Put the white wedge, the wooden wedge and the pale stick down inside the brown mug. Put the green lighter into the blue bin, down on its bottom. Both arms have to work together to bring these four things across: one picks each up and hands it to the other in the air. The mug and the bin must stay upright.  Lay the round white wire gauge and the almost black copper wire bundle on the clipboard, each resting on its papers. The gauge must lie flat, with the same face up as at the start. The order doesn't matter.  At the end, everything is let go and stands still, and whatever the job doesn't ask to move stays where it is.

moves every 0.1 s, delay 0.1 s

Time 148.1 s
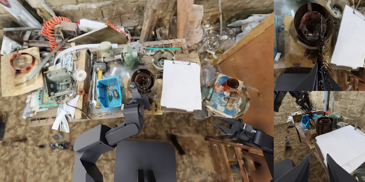C576 R598654256415526546548500588030e658625165 L512658286530581550592462507007e442645229

L539492500498503480494
L538499505497502482494
L535507510496501486494
L531508511496501489494
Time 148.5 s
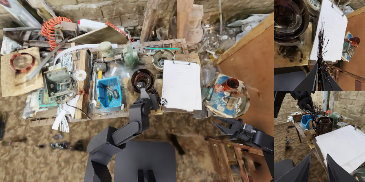C576 R598654256415526546548500588030e658625165 L528656286552572546581441502007e453655226

L528509515497500490494
L529512518496500489494
L529516519495500489494
L518512512496499493494
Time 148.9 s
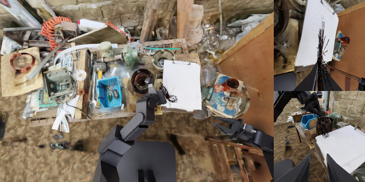C576 R598654256415526546548500588030e658625165 L540659292562565543572430501007e464659224

L517513513496499493494
L523512518497501491494
L529517520495501490494
L520513513496500493494
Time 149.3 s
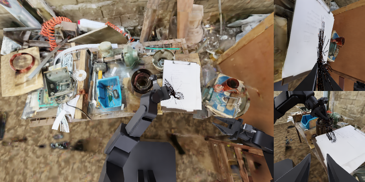C576 R598654256415526546548500588030e658625165 L549664297570559540564423501007e471660223

L518510516496499493494e512492508
L524505521498500491494e513487512
L524509524498500493494
L522509514497501494494
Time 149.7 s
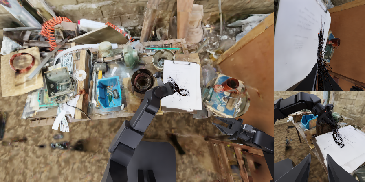C576 R598654256415526546548500588030e658625165 L558669304576553537556417502007e476658225

L516512510497500495494
L513510512498500495494
L512509511497499495494e506487510
L512506508498499496494e504487511
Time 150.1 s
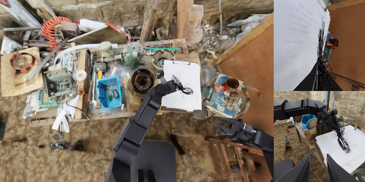C576 R598654256415526546548500588030e658625165 L564674307581548535550413504007e481655227

L505508505
L503507503
L503506501
L503504501
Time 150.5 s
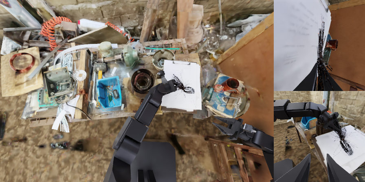C576 R598654256415526546548500588030e658625165 L565677309581547535549413505007e481653230

L503504500
L503505500e498494505
L504504500e497493506
L501501502
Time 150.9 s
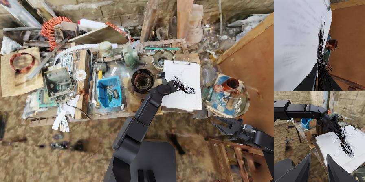C576 R598654256415526546548500588030e658625165 L567680308582546534547412506007e481653230

L497496505
L498496505
L499496503
L499496503
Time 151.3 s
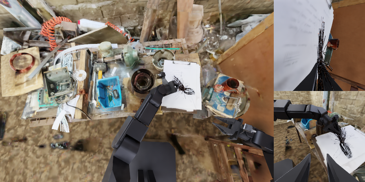C576 R598654256415526546548500588030e658625165 L567680308582547534548412505007e481652231

L500496503
L500496502
hold
hold
hold
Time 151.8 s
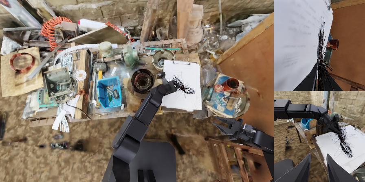C576 R598654256415526546548500588030e658625165 L567680309581547534548413505007e481651231

L500505501500500500514
L500510501
L500515501499500500505
L500516500
L499516501498500501504
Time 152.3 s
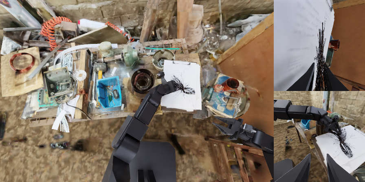C576 R598654256415526546548500588030e658625165 L566683310582546535548412503016e481651231

L501514500498500500507e502493505
L494504495499500500505
L483497490501501503500
L478480490
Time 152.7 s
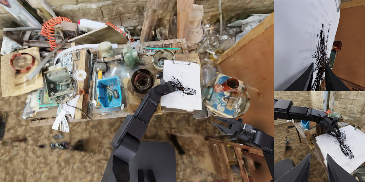C576 R598654256415526546548500588030e658625165 L564685310581547535548412506021e480650232

L481479487
L490469487
L493463487501502498500
L496471490501502498500
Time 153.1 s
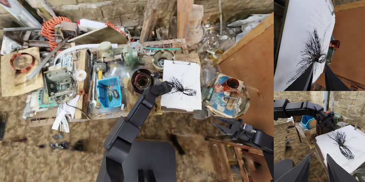C576 R598654256415526546548500588030e658625165 L556676307580548535550413506021e470653230

L492483491507502503500
L488491487511503509500
L484496481514504512500
L485500477514505512500
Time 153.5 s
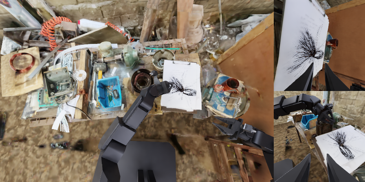C576 R598654256415526546548500588030e658625165 L551668305577550539556417495021e464653229

L486504475513505512500
L485503476513505513500
L485502475513505512500
L486501475513505512500
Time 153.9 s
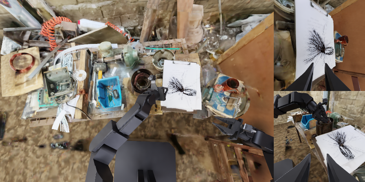C576 R598654256415526546548500588030e658625165 L543667299569555547570432477021e453653227

L486504474512505512505
L486503474512506512505
L485504474512506513500
L484505475512505513500
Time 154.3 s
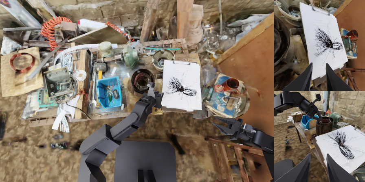C576 R598654256415526546548500588030e658625165 L536667292561557555579452462025e444651225

L485506475512505512500
L485506476512505512500
L484509477511505512500
L485509477511505512500
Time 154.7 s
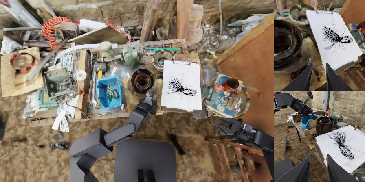C576 R598654256415526546548500588030e658625165 L527666286553556564584477451025e435648223

L483512478511504512500
L483513477510504512500
L477518476504500507500
L473520476499496501500
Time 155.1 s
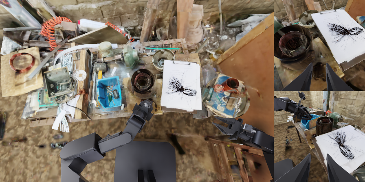C576 R598654256415526546548500588030e658625165 L519668281546551573585500447025e427646220

L472521477498494500500e481514470
R487499504501497502500 L472520481499495500500e483513471
R474499508503494503500 L472519485499494498500
R463497513504492505500 L467520487499493499500
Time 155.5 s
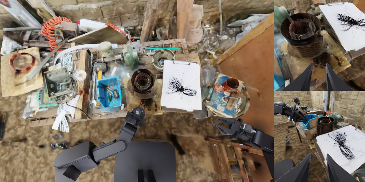C576 R596653256414525545546499589030e657626165 L508676275540551576588501453025e420649211

R474498511503495504500 L481514490499496500500
R478499511503496502500 L482516489498496500500
R474500512503494502500 L477517490500495499500
R463496515504492505500 L469525486498493500500
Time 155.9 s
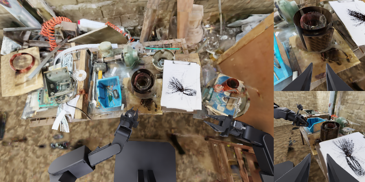C576 R586653259410520538538497592030e654632172 L499680273535550580591501460026e415650204

R474498511503495504500 L477520489497495500500
R477498510503496503500 L480516491499495499500
R473499512503495502500 L474518492500494499500
R463496515504493504500 L466528486497493501500
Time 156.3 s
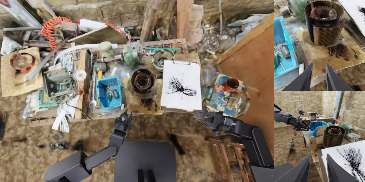C576 R576654262407516532531494595030e649638179 L490685270530548582594499466026e411651197

R473497510503494504500 L475521491498495502500
R476497510502495504500 L481519495498495501500e497506483
R471499513503494503500 L480521498499494499500e500509483
R462495515504493504500 L477528496498493500500
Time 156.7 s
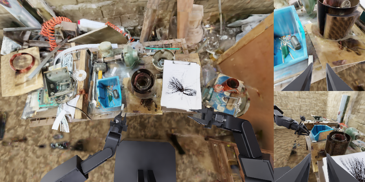C576 R566654265404512524524492597030e642643187 L480692268524548584596500473026e407651191

R459495514504492505500 L486529500497496501500
R464497514504492504500 L495525507
R466496515503494504500 L498522509
R476496511502496502500 L499515505
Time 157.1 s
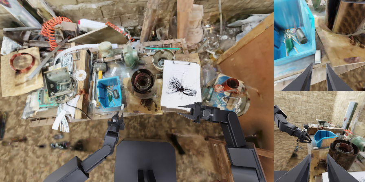C576 R552653269401506515514487598030e633648198 L476701269520550584597500476026e408653188

R481497508501496502500 L499512505
R483498508502497502500 L502511507
R479496509502497502500 L503511508
R481495506502496502500e490495517 L503508507
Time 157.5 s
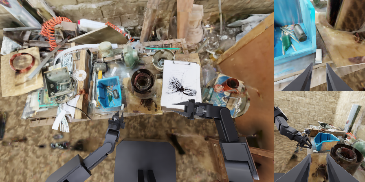C576 R545654271401504510510485598030e627650203 L475706271520551584597501477026e410655188

R486494507502497502500e494491516 L501507505
R489497506 L501507504
R490499506501498500500 L502507504
R487498505 L503506504
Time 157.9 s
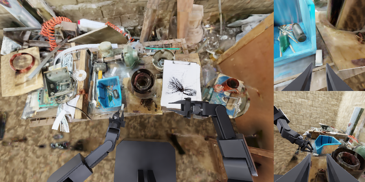C576 R542653273400502507507484598030e625648207 L475708273520551584597501477026e411656189

R486495505501498501500 L503506503
R488495504 L503505503
R491496504e497492510 L502504501
R493496503e499492509 L502502501
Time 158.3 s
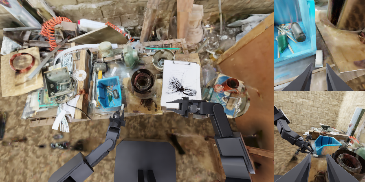C576 R539653273400501506505483598030e623648209 L476709274519551584597501477026e412656190

R497498502 L503502500
R500496503 L502502500
R500496503 L502502500
R500496503 L503502500
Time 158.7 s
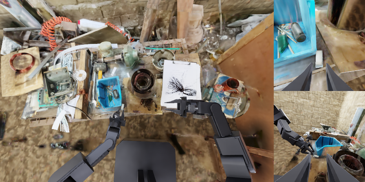C576 R537653273400502504504483598030e623647210 L476709274519551584597501477026e412656190

R500497503 L502501500
hold
hold
hold
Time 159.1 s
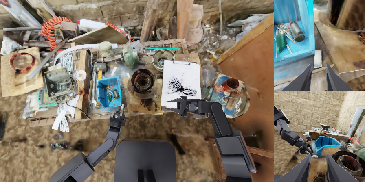C576 R537653274400502505504482598030e623647210 L476710274520551584597500477026e413657190

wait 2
L500501503502499500505
L500503505504498499505
L501505506505498499500
L499507504504498500500
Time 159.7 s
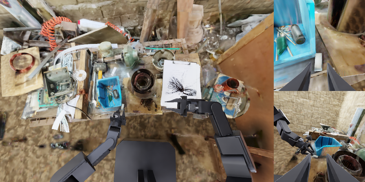C576 R537652274400502505504482598030e623647210 L477709276519546587598500479030e414658191

L498509503503498500500
L499506501
L499508499501499500500
L500509499
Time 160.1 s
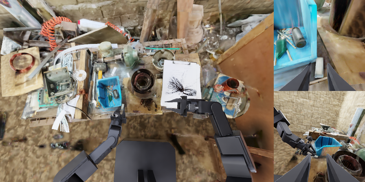C576 R537652274400502505504482598030e623647210 L476710279517542589598500481030e416660191

L499512498501499500500
L499512496
L498513495
L499511495
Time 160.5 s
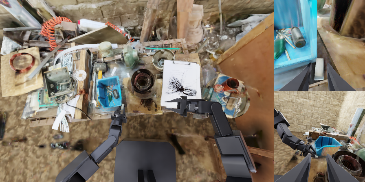C576 R537652274400502505504482598030e623647210 L477712280517539590598500481030e418661191

L500511495
L500511495
L500511495
L499511495
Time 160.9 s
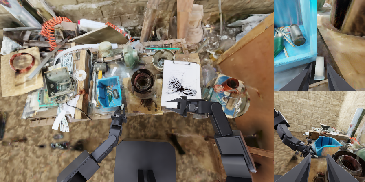C576 R537652274400502505504482598030e623647210 L476714280517539591598500481030e419662191

L500513494
L500500500500500500500
L500500500
hold
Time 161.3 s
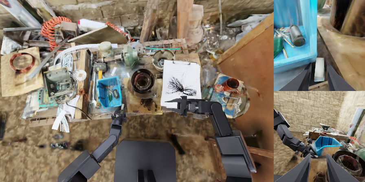C576 R537652274400502505504482598030e623647210 L477714281517537591598500481030e419662191

L500502497
L500502497
L500502497
L500501498500500500470
L500500499500500500470
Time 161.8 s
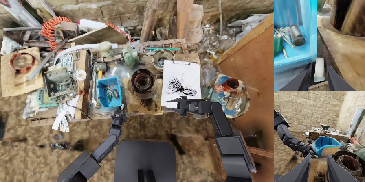C576 R537652274400502505504482598030e623647210 L477714281517538591598500482023e419662191

L501500499501500500484
L501500499501500500486
L500501499500500500486
L501501499500500500486
L500486494
L499471489
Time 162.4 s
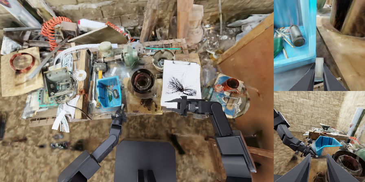C576 R537652274400502505504482598030e623647210 L476714281516538591598500482014e419662191

L503474491
L500486498
L499497500
L498498500
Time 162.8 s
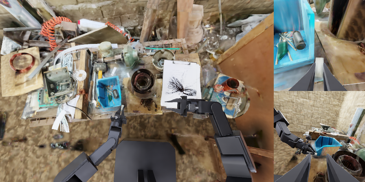C576 R537652274400502505504482598030e623647210 L477707278517537591598499482014e416660189

L498499500
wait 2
L500486494
L501472488
L505466487
L509465488501503498490
L513465488501503498490
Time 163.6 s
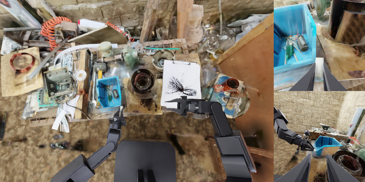C576 R537652274400502505504482598030e623647211 L477699274516538591599500483014e413658188

L511469490
Re503494503 L515474493503510498490
Re504493503 L517476495504518498490
R503502499 L513477497504518499490
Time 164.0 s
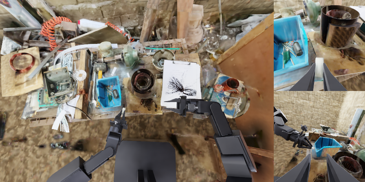C576 R536652274400501504504483598030e623646211 L482689270526536589596498473014e409654187

R504501500 L514473503505518499490e486481505
L520474502504519497490e490484507
L516474504505517497490
L513473508506517499490
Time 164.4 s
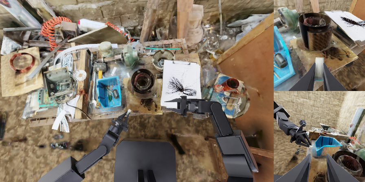C576 R537652274400502505504483598030e624645211 L491681268553531579584496446014e404647189

L514477508505516498490
L514483509505516499490
L515486508504517499490
L515487510504516499490
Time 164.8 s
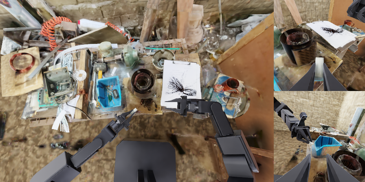C576 R537653274400502505504483598030e624645211 L499671268574522564566498425014e402641195

Re502495503 L516488511505515498490
Re502494503 L518491511506516497490
L522492510506517497490
R499495501 L521494513506516497490
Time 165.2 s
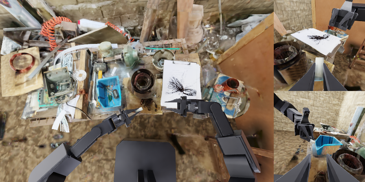C576 R538654274400502505505483599030e625644211 L507665269589514544544502410014e405638203

R498496500 L521493514506515497490e522501528
R499497500 L522495515505515497490e525501530
L523493515506515496490
L519493518506513497490
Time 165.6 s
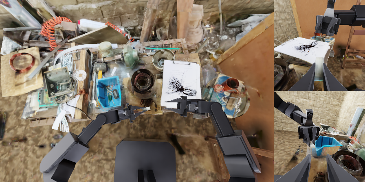C576 R537653274400502505504483598030e625644211 L516662271598505520519509402014e413639213

L516496515504511498490
L514500512503509499490
L508500509501505500490
R500504502499498501505 L507498508501504500490
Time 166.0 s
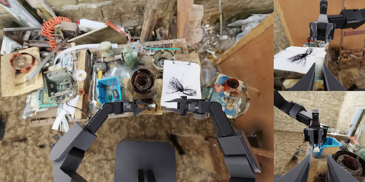C576 R537653274400502505504483598030e625644212 L523660274600500504504515401014e422637223

R500506503499497502505 L507498504502505500490
R499510507499498501500 L510497506503505500490
R496510505498498502500 L510496504502506499490
R492508505497498503500 L508497506502505499490
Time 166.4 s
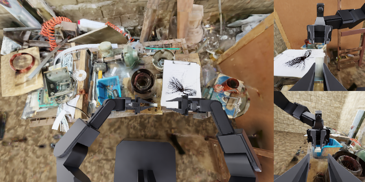C576 R539653275400499501502482598034e624642213 L525659275600498496496517402014e426636227

R493508505498498502500 L508498507502504500490
R494508504e494494510 L507497505501503500490
R495506503e496495507 L504498504
R497505500 L502500502
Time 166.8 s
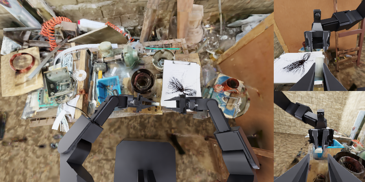C576 R537655276400497499499483599034e622642215 L528658276600497491492519402014e430634230

R499502502 L501500502
R499503502 L501499502
R499503502 L501499501
R499503502 L502499501
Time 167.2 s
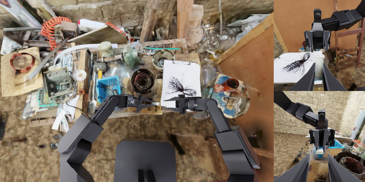C576 R537655275400497498499483599034e622641216 L527658276600497491492519402014e431634231

R500502502
hold
hold
R498500500
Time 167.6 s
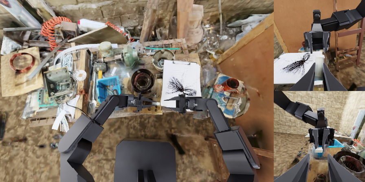C576 R537656276400497499500484599034e622641216 L528658276600498490491519402014e431634231

R498500499
R498500499
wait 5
R494502500499499500500
R489503500
R488504501
R494504501
R497505501
